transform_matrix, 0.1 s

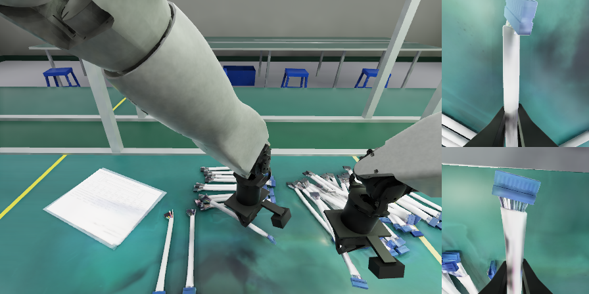R 437 -215 80, 1 -1 -100, -4 100 -1, 13. L 527 -8 57, 0 1 -100, -77 64 0, 11. Base. Camera 151 58 532, 84 0 -54, 0 -100 0
right matrix: -0.999 -0.043 0.006 0.437 -0.043 0.999 -0.007 -0.215 -0.006 -0.007 -1.000 0.080; gripper: 0.013
left matrix: -0.641 -0.767 0.004 0.527 -0.767 0.641 0.006 -0.008 -0.007 0.000 -1.000 0.057; gripper: 0.011
base: 0.000 0.000 0.000

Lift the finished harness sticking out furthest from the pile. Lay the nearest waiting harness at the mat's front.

right matrix: -0.986 -0.166 0.008 0.446 -0.166 0.986 -0.005 -0.205 -0.007 -0.006 -1.000 0.081; gripper: 0.000
left matrix: -0.750 -0.661 0.007 0.515 -0.661 0.750 0.008 0.005 -0.011 0.001 -1.000 0.055; gripper: 0.000
